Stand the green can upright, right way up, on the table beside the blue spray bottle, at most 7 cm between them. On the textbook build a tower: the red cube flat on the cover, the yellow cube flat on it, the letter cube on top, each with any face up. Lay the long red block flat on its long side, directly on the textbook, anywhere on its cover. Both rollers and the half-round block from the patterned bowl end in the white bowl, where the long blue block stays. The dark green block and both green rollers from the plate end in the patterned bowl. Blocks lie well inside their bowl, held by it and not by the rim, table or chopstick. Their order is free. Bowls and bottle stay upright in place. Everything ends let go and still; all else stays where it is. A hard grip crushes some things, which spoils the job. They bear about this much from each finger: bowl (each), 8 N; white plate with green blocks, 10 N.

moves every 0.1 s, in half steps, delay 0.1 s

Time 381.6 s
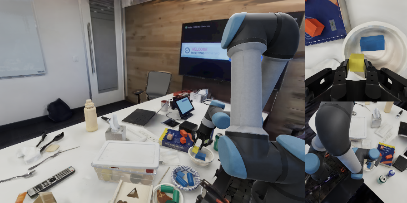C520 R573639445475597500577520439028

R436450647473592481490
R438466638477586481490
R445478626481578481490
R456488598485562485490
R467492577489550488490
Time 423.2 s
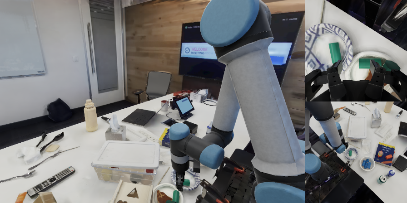C520 R536643373517598513471518406055

R423500381530522489500
R442510409524516493500
R462512440516510497500
R477510465510506498500
R487506481506504500500
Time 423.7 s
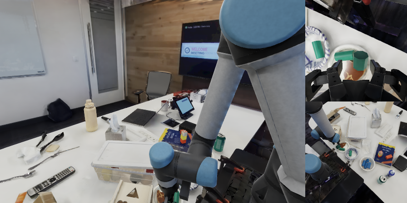C520 R527644358524594524464532412055

R492502490
R494500494
R494500496
R496500498
hold
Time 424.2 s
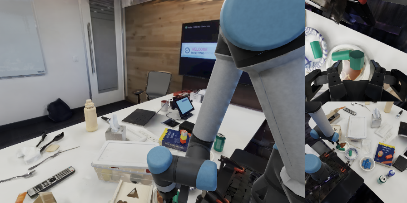C520 R526644357524594525463533413055

hold
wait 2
R508520504
R514538509500498498500
R517552513
R521562515
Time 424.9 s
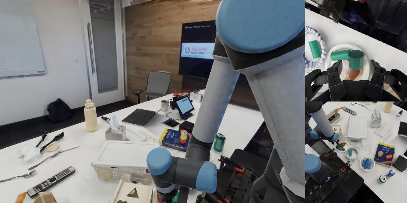C520 R527647357524594525463533413055

R519556515
R519550513
R516534509
R512522506
R508512504
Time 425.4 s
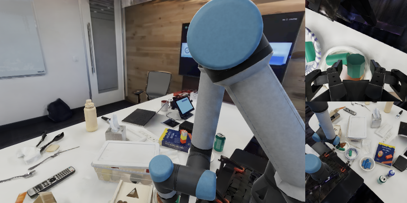C520 R529654359524594526464533413055

R506506502
R506502500500500500460
R504498500500500500460
R504498500500500500460
hold
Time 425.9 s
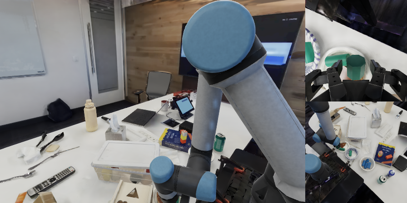C520 R529655359524594526464533413046

R502498500500500500460
R502498500500500500464
R500498500500500500464
R500498500500500500464
hold
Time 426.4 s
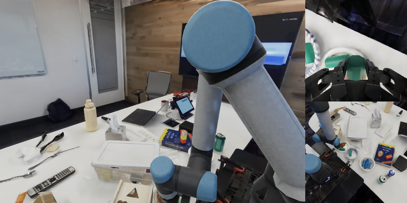C520 R529654359524594526464533413036

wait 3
R500482500
R500466500
R505448514496496504490
R511436526492490506490
R527438563479474515490
R542442596469460525490
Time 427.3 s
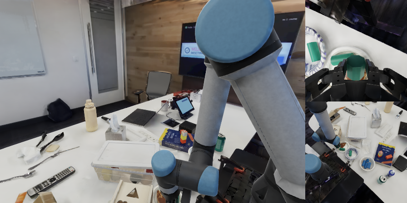C520 R530648362522595524466530411036

R555456626461446534490
R562466649456436542490
R567480659458430550490
R569490667460426556490
R569504667466428559490
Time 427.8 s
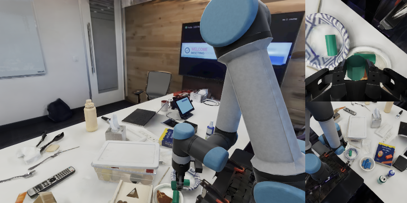C520 R539643381500600505490505401036

R569514667469430563490
R562530647476438557490
R555544626482448549490
R538552590489464536490
R524558557495478524490
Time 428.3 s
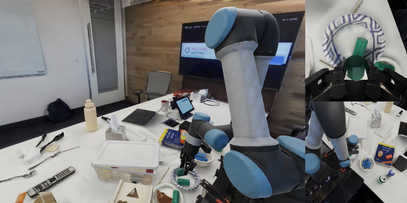C520 R547647402475596487522492403036

R513554533498490512490
R505548516500496506490
R502534508
R500522506
R500514504500500502514
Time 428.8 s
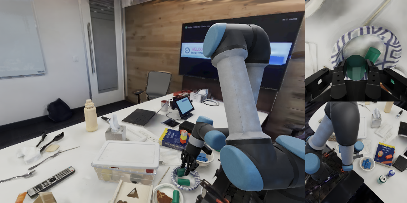C520 R549653405471594484527492404036

R500508504500500502507
R500506504500500500507
R500504504500500500507
R498502502500500500507
hold
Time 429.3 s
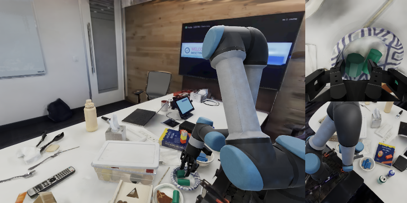C520 R549654406471594484527492404043

hold
hold
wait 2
R504484502
R510470504
R501462488500506492500
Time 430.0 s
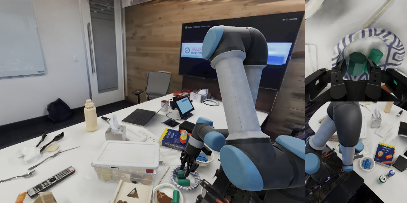C520 R549654406470594484527492404043

R491460472499512482500
R467468433500526462529
R442476397502538446529
R423486371507548432529
R412492352511556424529
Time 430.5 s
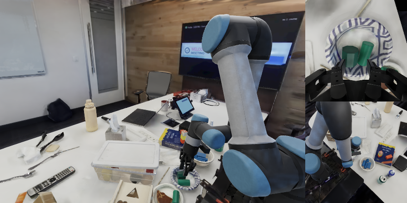C520 R546649399482597486517489402047

R414496358515554427521
R417498368519550433507
R432498393518540447500
R445498416518530459500
R464498444513520475500
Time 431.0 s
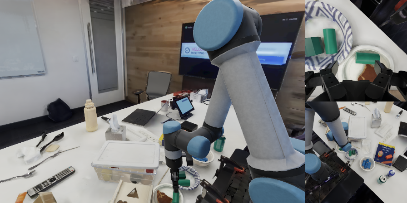C520 R532649378517598493485495401072

R479498467509512484500
R491498484504506492500
R496500492
hold
hold
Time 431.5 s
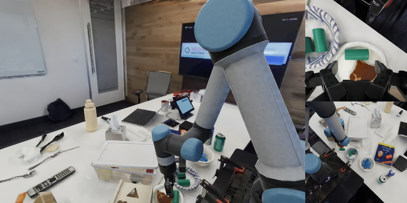C520 R530649374523597495480500402072

hold
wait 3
R508518498
R514536497
R518552495
R520560495
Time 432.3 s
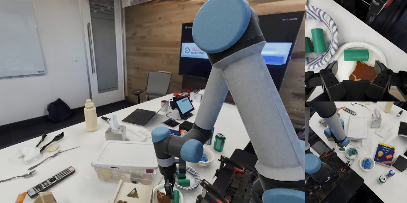C520 R530651373523597495480500402072

R520556497
R516548497
R512534499
R510522498
R506512498
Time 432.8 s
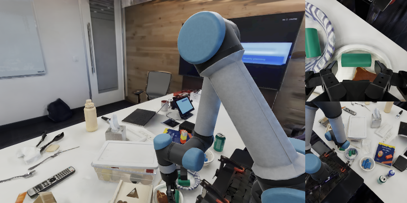C520 R532659373523597495480500402072

R506506498
R504502498500502498460
R504498500500502498460
R504498500500502500460
hold
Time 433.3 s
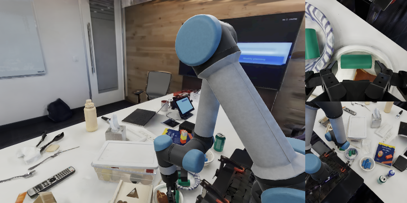C520 R533659373524597495480500402063

R500498500500500500460
R500498500500500500460
R500498500500500500460
R500498500500500500460
R500476500
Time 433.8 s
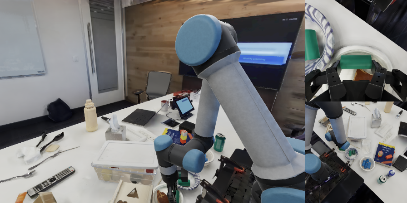C520 R533659373524597495480500402057

R500454502
R519422523498488506490
R538396546496476512490
R571396583493456522490
R599404616491440530490
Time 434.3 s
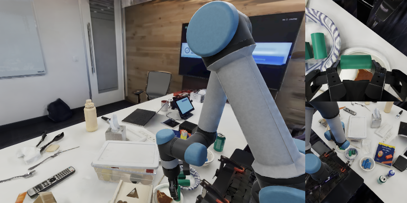C520 R536649376521598495486498401057

R618438635493428534490
R628470647494422538490
R611514627497432532490
R592550604499444526490
R563568571501462518490
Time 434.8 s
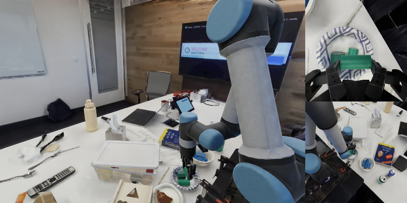C520 R552644396506600496522495403057

R538578542501478512490
R521568521502488506490
R510558508500494504490
R504540504
R502526504
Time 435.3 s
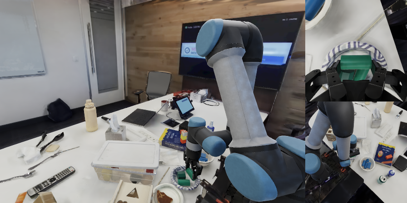C520 R557654401501600497531496405057

R500516504500500500514
R500510504500500500509
R498506504500500500509
R498504504500500500509
R498502504502500500509
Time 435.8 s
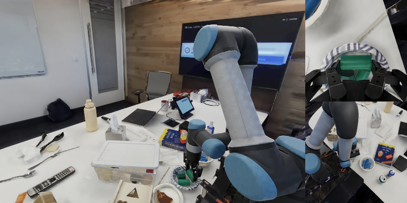C520 R557656401501600496532496405062

hold
hold
hold
hold
hold
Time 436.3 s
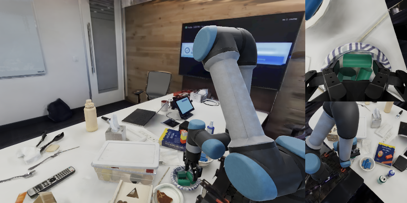C520 R557656402501600497531497405066

hold
R500480498
R500460498
R500414500500500500519
R500376500502500500519
R502356498504500502519
R502348498504500502519
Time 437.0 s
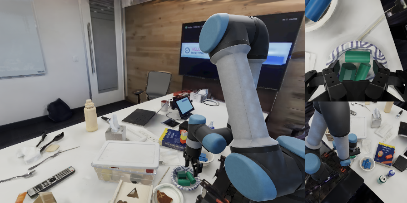C520 R557645402501600498532498405074

R502370496504500502511
R502394496
R502428496
R502456496
R502476498
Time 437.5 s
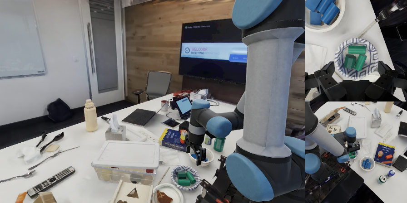C520 R557628402500600499532499405085

R502488500
R500494502
R500496502
hold
hold
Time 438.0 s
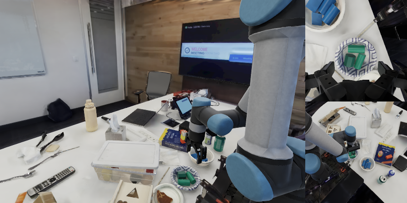C520 R557627401500600499532499405085

hold
hold
hold
hold
hold
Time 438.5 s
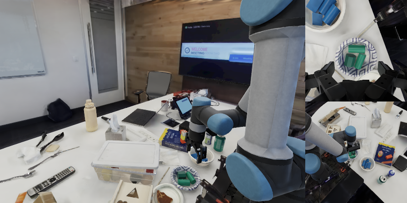C520 R557627402500600500532500405085

hold
hold
hold
hold
hold
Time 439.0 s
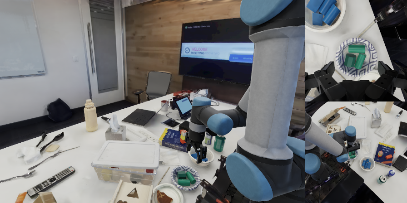C520 R557627402500600500532500405085

hold
hold
hold
hold
hold
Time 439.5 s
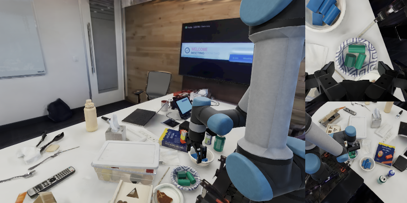C520 R557627402500600500532500405085

done
